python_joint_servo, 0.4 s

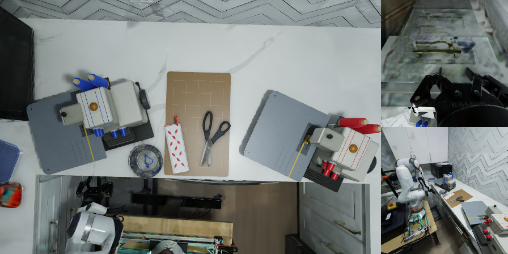R joints 89 11 -35 -151 -108 147 155, 336 317 -91, 73 3 -69, -5 100 -1, 73. Camera 536 -60 1147, 3 0 -100, 7 -100 0
arm.servo_j([1.560, 0.187, -0.605, -2.638, -1.883, 2.559, 2.710])
arm.gripper.move(0.073)

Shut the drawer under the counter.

arm.servo_j([1.539, 0.221, -0.617, -2.607, -1.941, 2.565, 2.749])
